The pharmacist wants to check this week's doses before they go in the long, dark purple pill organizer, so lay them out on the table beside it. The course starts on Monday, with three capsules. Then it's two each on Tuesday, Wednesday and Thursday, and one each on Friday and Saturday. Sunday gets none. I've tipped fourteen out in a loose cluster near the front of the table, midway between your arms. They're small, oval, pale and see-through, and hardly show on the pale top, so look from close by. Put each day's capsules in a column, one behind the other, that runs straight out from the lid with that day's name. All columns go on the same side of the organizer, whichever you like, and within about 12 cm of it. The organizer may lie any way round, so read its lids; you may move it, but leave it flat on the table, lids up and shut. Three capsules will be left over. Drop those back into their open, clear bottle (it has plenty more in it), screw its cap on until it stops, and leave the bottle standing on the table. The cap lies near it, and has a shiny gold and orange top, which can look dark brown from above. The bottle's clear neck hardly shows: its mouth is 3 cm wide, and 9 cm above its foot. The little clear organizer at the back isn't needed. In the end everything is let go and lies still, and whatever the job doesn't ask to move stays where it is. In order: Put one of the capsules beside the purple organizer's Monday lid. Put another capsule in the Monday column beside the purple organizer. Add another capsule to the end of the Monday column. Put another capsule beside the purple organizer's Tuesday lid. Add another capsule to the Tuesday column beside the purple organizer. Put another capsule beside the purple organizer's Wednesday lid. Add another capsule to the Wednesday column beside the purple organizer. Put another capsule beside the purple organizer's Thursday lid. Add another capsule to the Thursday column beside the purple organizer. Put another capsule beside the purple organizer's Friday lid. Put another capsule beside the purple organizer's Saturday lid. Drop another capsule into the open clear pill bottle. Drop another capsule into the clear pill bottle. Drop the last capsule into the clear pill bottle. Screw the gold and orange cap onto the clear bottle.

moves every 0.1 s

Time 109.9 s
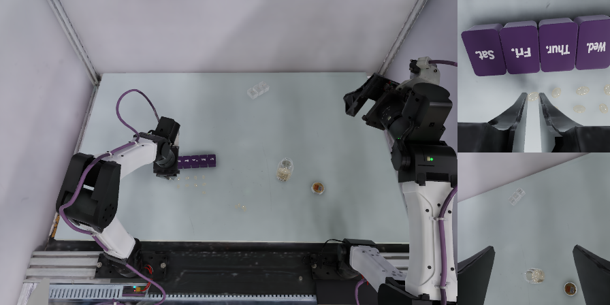C560 R576648369496532595592537491085 L447739366499596529600501498012

L498501500
hold
hold
hold
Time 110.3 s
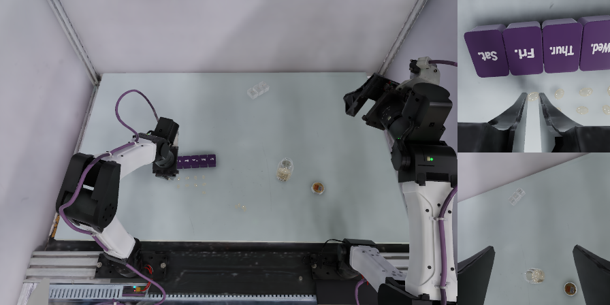C560 R576648369496532595592537491085 L447739366499596529600501497012

hold
hold
L501499500500500499514
L501499500500500499513
L500499500500500499512
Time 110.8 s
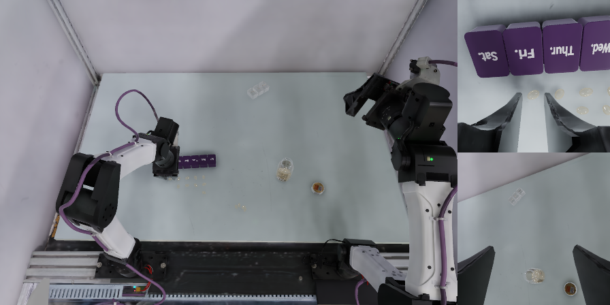C560 R576648369496532595592537491085 L447739366499596529600501497023

hold
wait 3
L501496500
L501492500
L501485500
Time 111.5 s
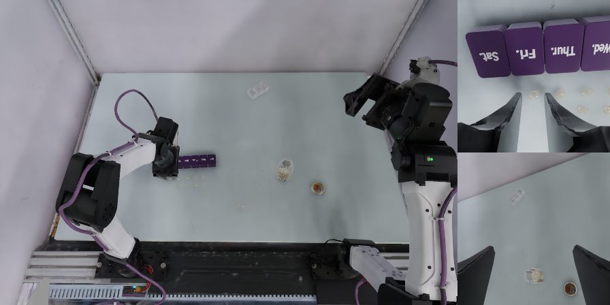C560 R576648369496532595592537491085 L447739366500596529600501497024

L501477500
L509470498500505500500
L518464497502510500500
L536470490502520500500
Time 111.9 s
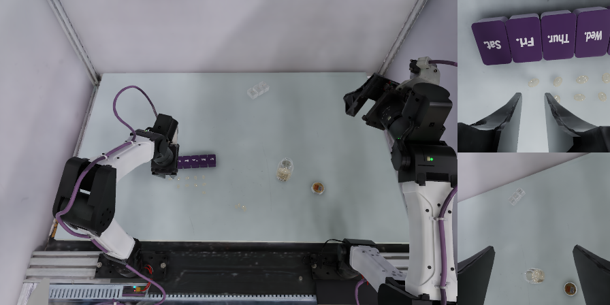C560 R576648369496532595592537491085 L448734365500596529600502494024

L550480480501528500500
L559488474500534500500
L560491474500535499500
L559491476500535499500
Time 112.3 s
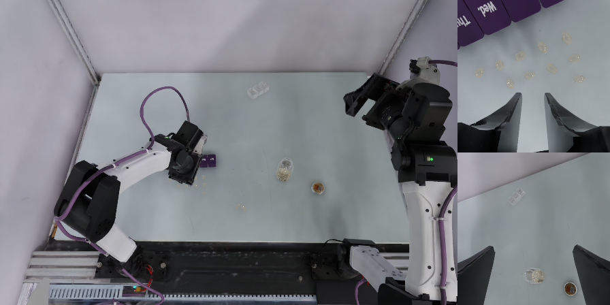C560 R576648369496532595592537491085 L465732357510596527592502461024

L560491477500536499500
L562492478501536499500
L563495477500536500500
L562498475499536500500
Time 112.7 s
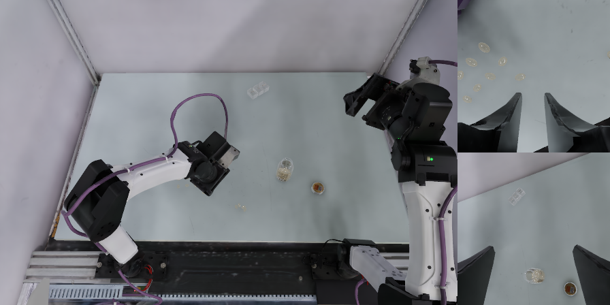C560 R576648369496532595592537491085 L482731349519596522572501431024

L562497475499536500500
L558499476500535500500
L554501476500533500500
L538507483499524500500
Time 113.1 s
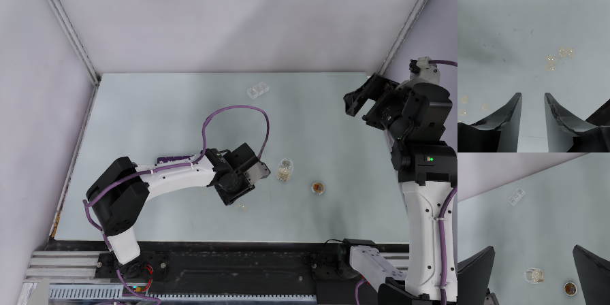C560 R576648369496532595592537491085 L497731343525596515548501412024

L525512490499515500500
L514509496499508500500
L511504500500504499500
L510500500500503498500
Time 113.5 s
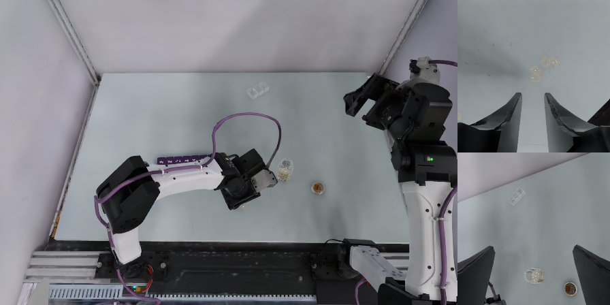C560 R576648369496532595592537491085 L501735340525596511538501407024

L510499500500502498500
L510499499
L509499499
L508499500
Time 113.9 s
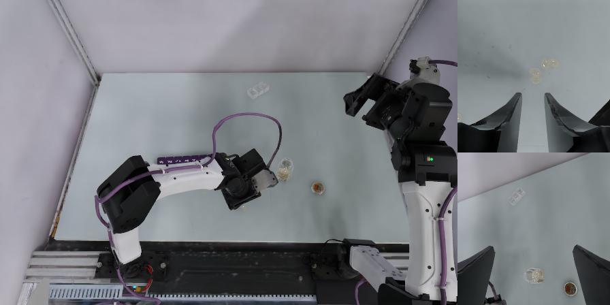C560 R576648369496532595592537491085 L502735340525596511537501407024

L507498501
L506497501
L504498500
L502499499
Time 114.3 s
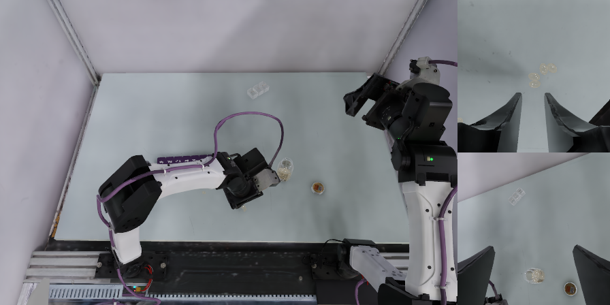C560 R576648369496532595592537491085 L504734340527596511536500407024

hold
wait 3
L499505500
L499509500
L500511500
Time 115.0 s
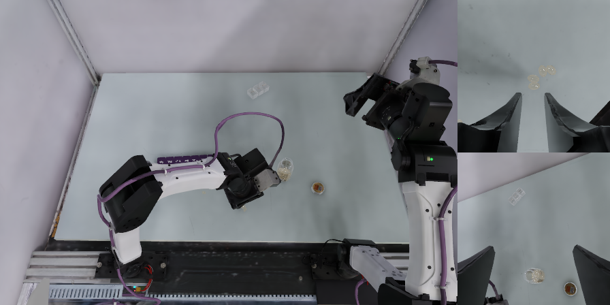C560 R576648369496532595592537491085 L504735340527596511536500407024

L498513499
L497514498
L495515497
L493517496
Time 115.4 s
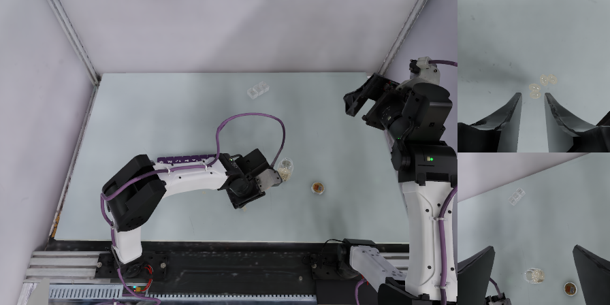C560 R576648369496532595592537491085 L506736341529595512536501407024

L492516495
L492513495
L492510495
L492509495
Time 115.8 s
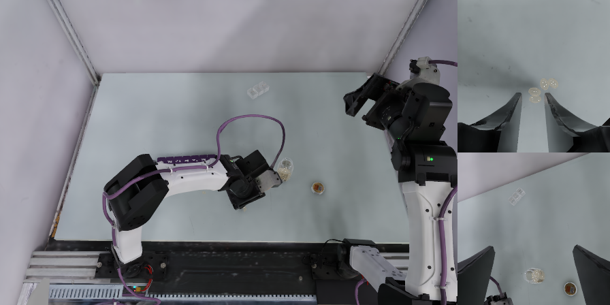C560 R576648369496532595592537491085 L506738341529595512536501407024

L491509494
L492508495
L495504497
hold
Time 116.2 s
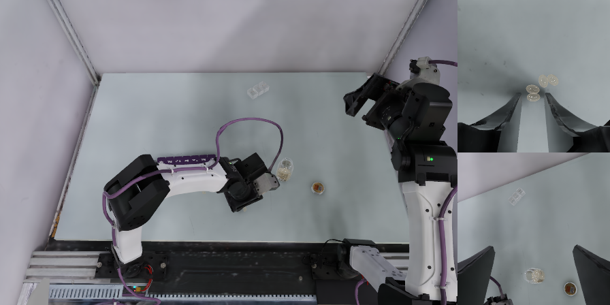C560 R576648369496532595592537491085 L504740340527596511536500407024

hold
hold
L500500500500500500482
L500500500500500500482
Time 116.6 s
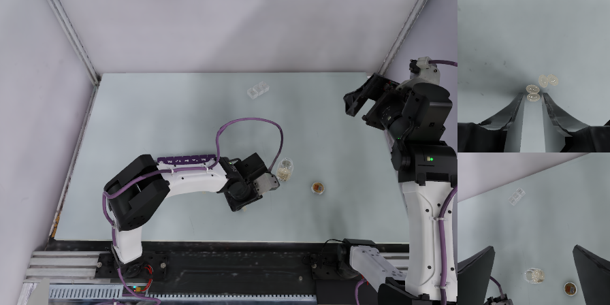C560 R576648369496532595592537491085 L504740340527596511536500407016

L499500500500500500488
L499500500500500500494
L500500500500500500494
L500500500500500500494
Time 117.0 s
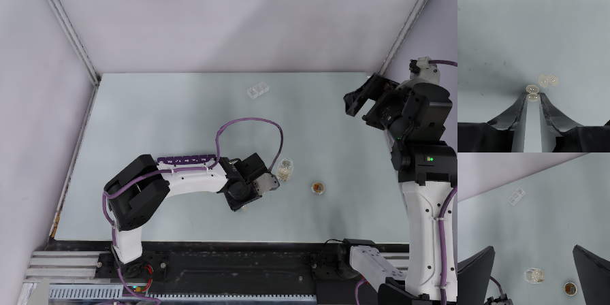C560 R576648369496532595592537491085 L504740340527596511536500407012

L500496500
L500492500
L500484500
L500477500
L493469503500497500490
L488462507501494499490
L471463517502485497490
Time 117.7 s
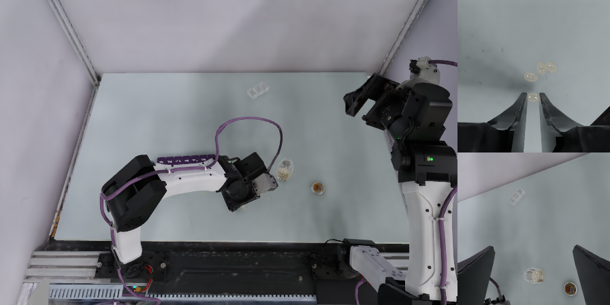C560 R576648369496532595592537491085 L501738339524597509536500407012

L454469526503476497490
L438478533502469498490
L428489531501466501490
L429494528501467502490
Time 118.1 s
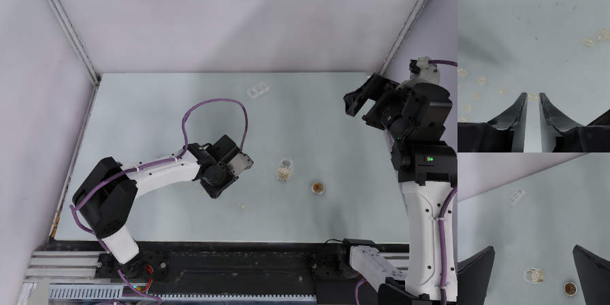C560 R576648369496532595592537491085 L484732348523596517561499421012

L430494527501467501490
L431493528502467501490
L431492529502467501490
L432492529502468501490
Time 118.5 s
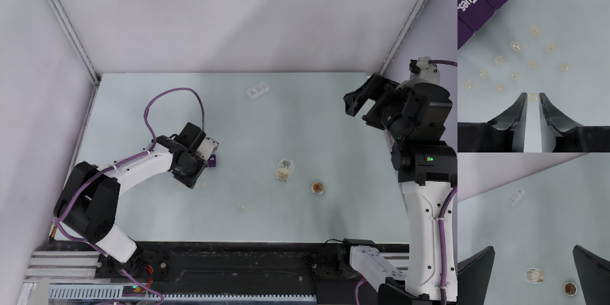C560 R576648369496532595592537491085 L464732357517596523583499445012

L431494527502469501490
L434496524501470502490
L438497522501472502490
L457506516502480502490
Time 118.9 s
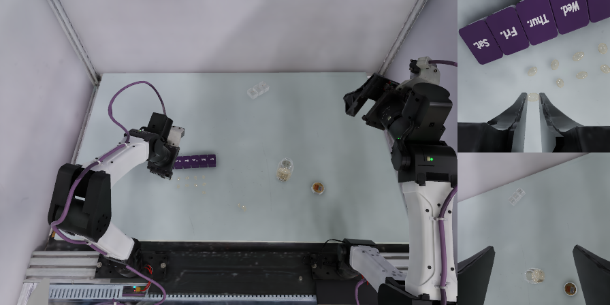C560 R576648369496532595592537491085 L447732363510596526595499469012

L473516511502487502490
L488520506501494501490
L493521504500496501490
L494513506501496501490
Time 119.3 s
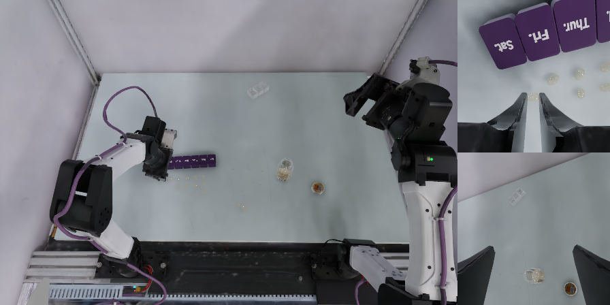C560 R576648369496532595592537491085 L441738364506596526597500477012

L494507508503496501490
L494503507503497501490
L494502505502497501490
L493501504501497501490
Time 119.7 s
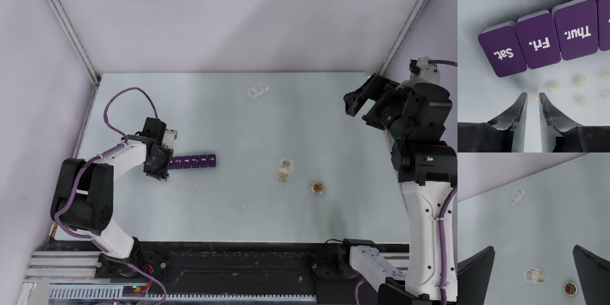C560 R576648369496532595592537491085 L441739365507596528597500477012

L493500504501497501490
L493500503500497501490
L494501502500497501490
L495500502500497501490
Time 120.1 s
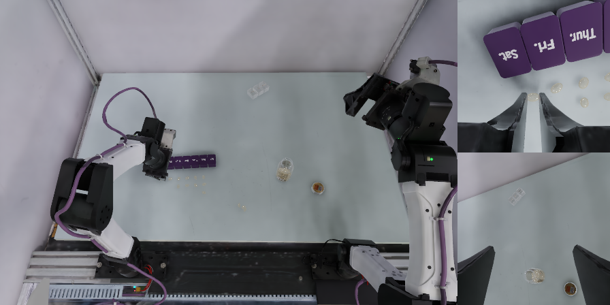C560 R576648369496532595592537491085 L441739366506596528598500479012

L496500502
L498499502
L499499501
hold
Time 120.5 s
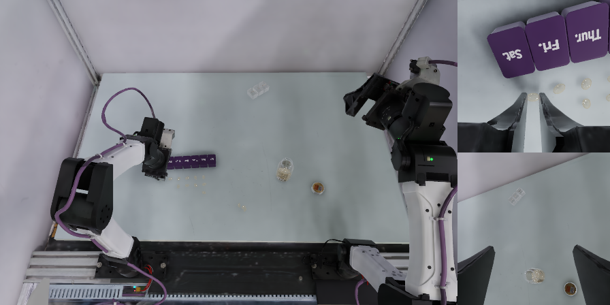C560 R576648369496532595592537491085 L440739366506596528598500480012

hold
hold
R490511496497495497460 L500499501501500500514
R479523492494491494460 L500499501501501500513
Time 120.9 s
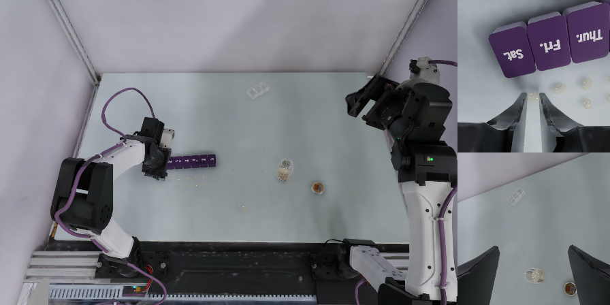C560 R576648369496532595592537491075 L440739366506596528598500481013

R465540487490484489460 L501496501500501500512
R455554482487480485475 L501492501
R455560479485479482480 L500485501
R457562479485479481491 L500477501
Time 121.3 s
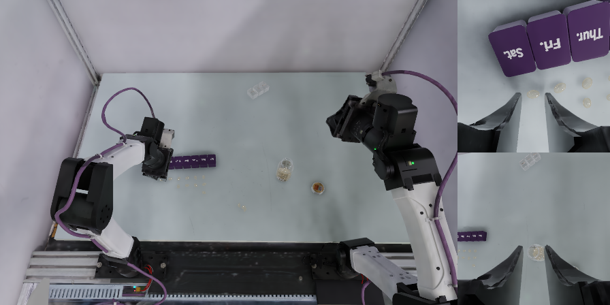C560 R561660365480542588595529508023 L440739365505596528598500481025

R459561479485480480500 L502468502
R460562480486480480500 L502460501503501500500
R460564481485480479500 L509447499506504499500
R461566481485480479500 L515436495509506498500
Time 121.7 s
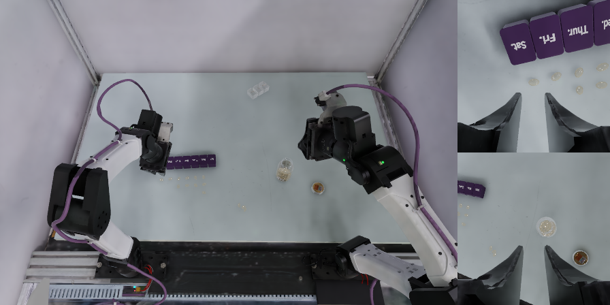C560 R543679358466560572593515532023 L440729367506595530598500480025

R461564481486480479500 L521428494510508497500
R461563481486479479500 L525425492511510497500
R460561481487479480500 L524429490509510497500
R459560482488478480500 L522434488508509497500
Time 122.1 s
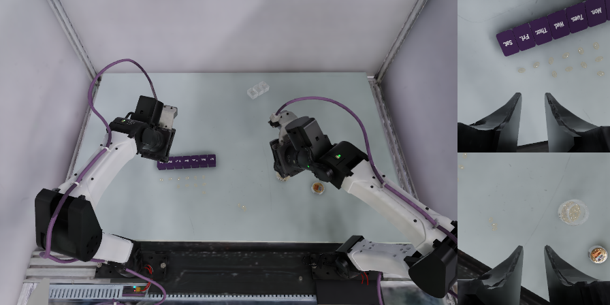C560 R529698352463577552585506552023 L447708368512590542596500472025

R459560482488478481500 L517448487505507498500
R458559483489477482500 L513459488504506499500
R457556483489477483500 L508475489502504499500
R453551484489476485500 L504485491
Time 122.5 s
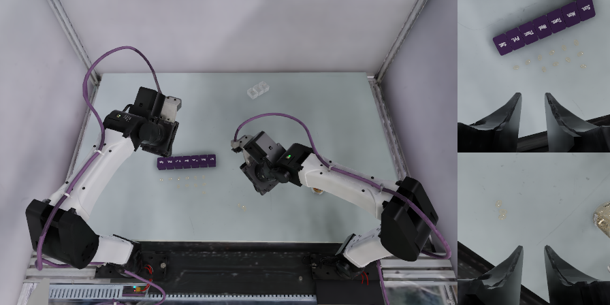C560 R516718345471591531572499570023 L451698366515588545594500467025

R454542486491478489500 L502490493
R460538488492480491500 L502490495
R476530491494486495500 L502489496
R487522494497491497500 L503489497
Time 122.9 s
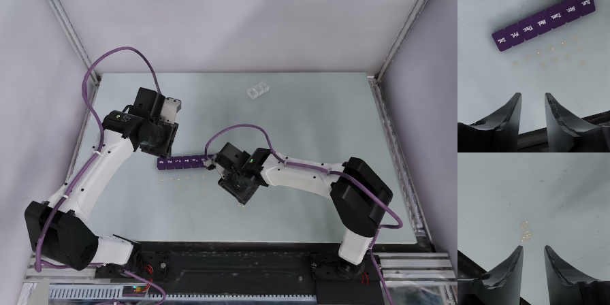C560 R505731342476595518559499581023 L451697365516588544594500466025

R494511497499495499500 L503491499
R497504498500497500500 L502496500
R499504496499497499500
R501504495498497498500 L500502500
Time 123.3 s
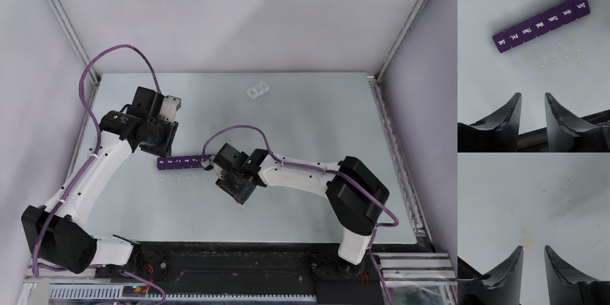C560 R504732343474595519558500582023 L451695365517587546594500466025

R502504494498497498500 L500502500
R502504494498497498500 L500502500
R502504495498498498500 L500502500
R503503495498499498500 L500502500
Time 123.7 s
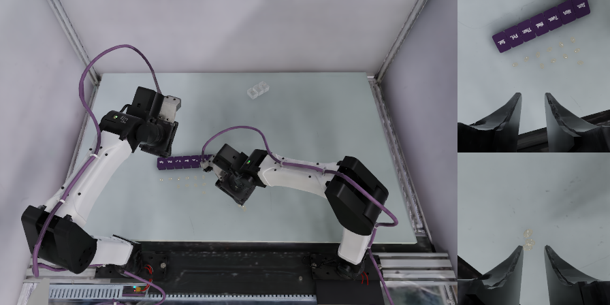C560 R503733343474595518556500583023 L451695365517587546594500466025

R503502496 L500502500
R503501497
R503500498
R502500499
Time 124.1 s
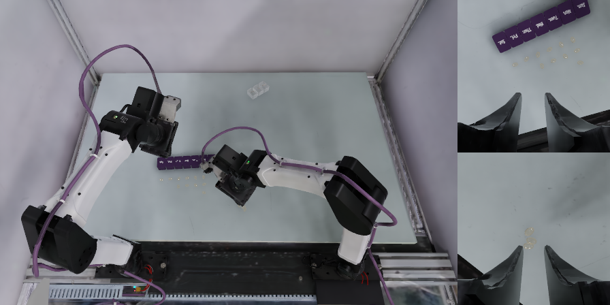C560 R504733342475595516556500583023 L451695365517587546594500466025

hold
hold
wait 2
R496505501
R492510501
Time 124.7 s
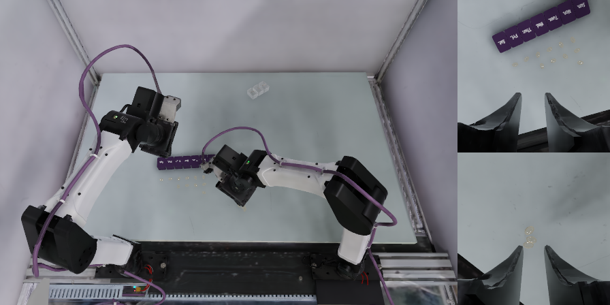C560 R504733341476596516556500583023 L451695364517587546594500466025

R490512501
R490513501
R491509503
R492507504503501503500
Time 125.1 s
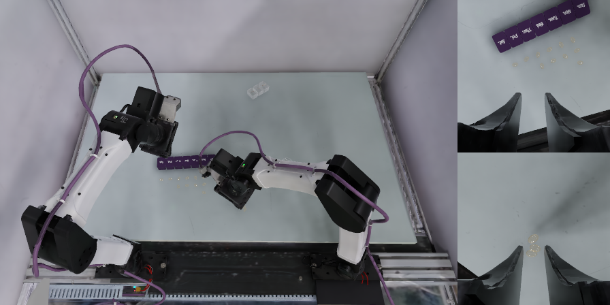C560 R503737341477596514554500584023 L451695364517587546594500466025

R494506504502501502500
R497509502
R498511502
R498512502
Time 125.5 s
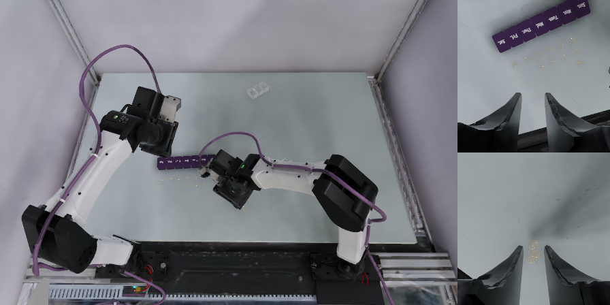C560 R502739341476596515554500584023 L451695365517587546594500466025

R498510502
R498507502
R498504502
R498503502
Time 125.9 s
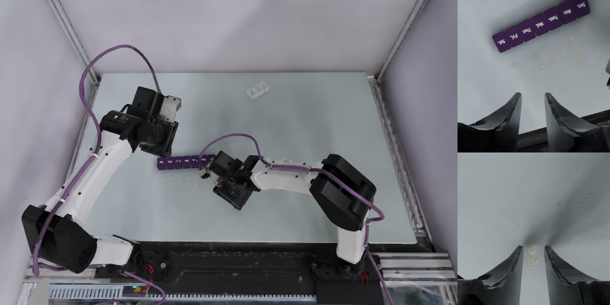C560 R502740341476596515554500584023 L451695365517587546594500466025

R499502501
hold
hold
hold
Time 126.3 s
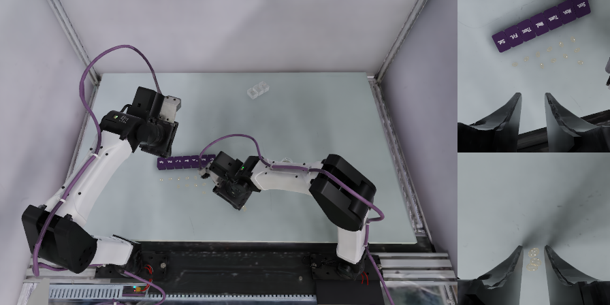C560 R501741342475596516554500584023 L451695364516587546594500466025

hold
hold
hold
R501501500500501500484
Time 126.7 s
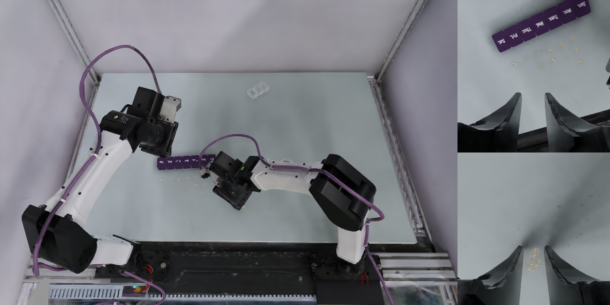C560 R501741342475596516555501583021 L451695364516587546594500466025

R501501500500500500484
R501500500500500500489
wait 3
R500495500
R500491500
R500483500
R500476500
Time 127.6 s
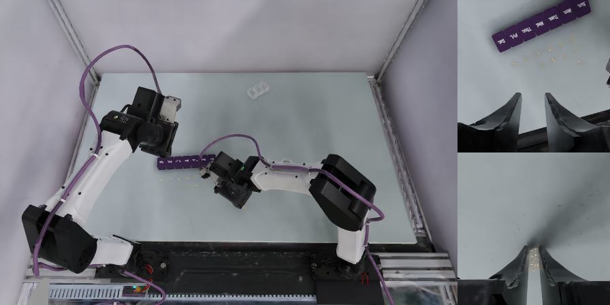C560 R502741341475596516555501583010 L451695364516587546594500466025

R500467500
R497457502
R501449508502502503491
R508445511503503503491
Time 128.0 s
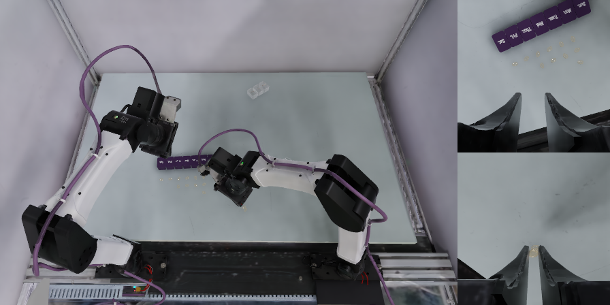C560 R502736341478596514555501583010 L451695364516587546594500466025

R527446523502507503491
R544449533502511502491
R556452542501514501491
R559453542501514501491
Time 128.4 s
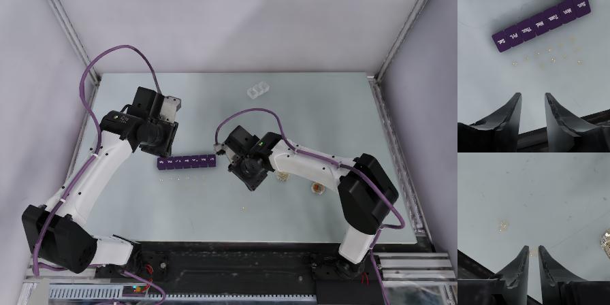C560 R515724351479596518567500574010 L451695364516587546594500466025

R555454539501512501491
R555454537502510502491
R553456535501509502491
R552457533501509502491
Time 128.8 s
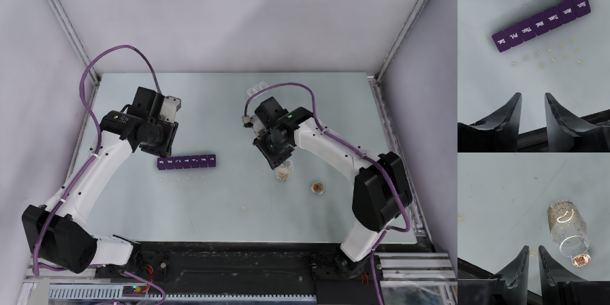C560 R532715364483596522579499562010 L451695364516587546594500466025

R538475522501505502491
R524494512
R510507501
R502510497500496502491
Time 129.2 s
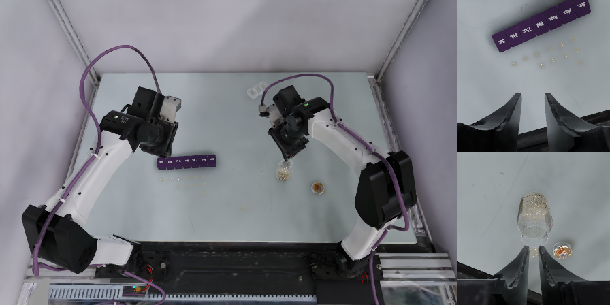C560 R540714368485596522582499557010 L451695364516587546594500466025

R499505500502497503491
R497501503503497503491
R497496504504497503491
R497493505503497503491
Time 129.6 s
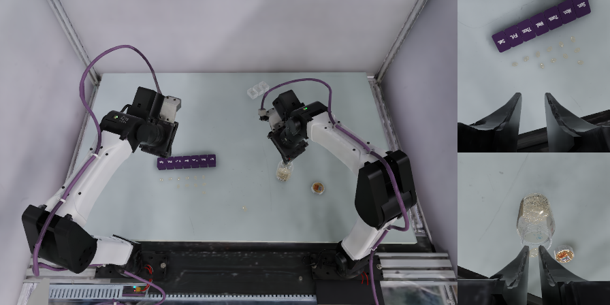C560 R540717367485597522582500557010 L451695364516587546594500466025

R498493504503497503491
R499492503502498503491
R498492502502497503491
R498492502502497502491
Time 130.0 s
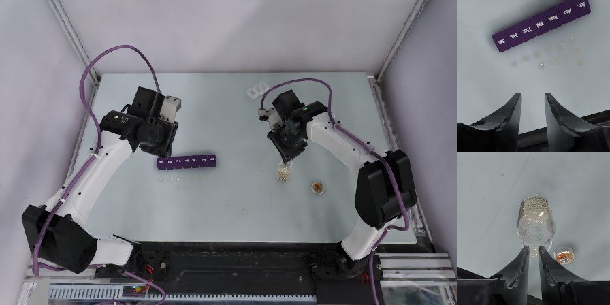C560 R540717368484596522581500558010 L451695364516587546594500466025

R499492502502498502491
R500492502502499502491
R500493502
R500493502
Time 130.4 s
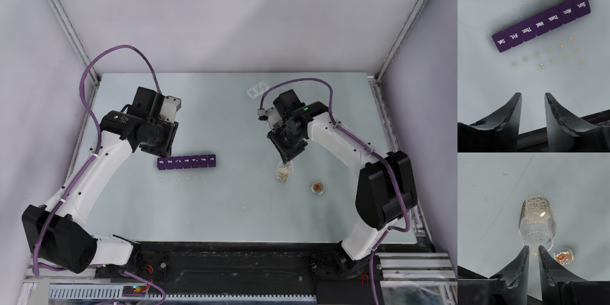C560 R540716368483596522580501560010 L451695364516587546594500466025

R500495502
R500498502
R500499502
hold
hold
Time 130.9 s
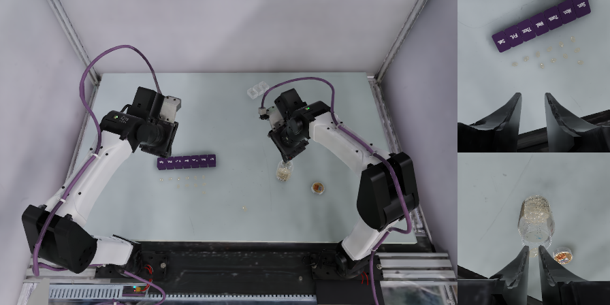C560 R540715368482596523580500560010 L451695364516587546594500466025

hold
hold
hold
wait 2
R500501500500500499514
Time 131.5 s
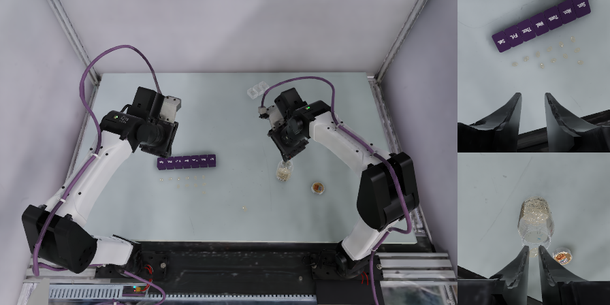C560 R540715368482595524580500560010 L451695364516587546594500466025

R500501500500500499513
R500501499500500499512
R500502499
hold
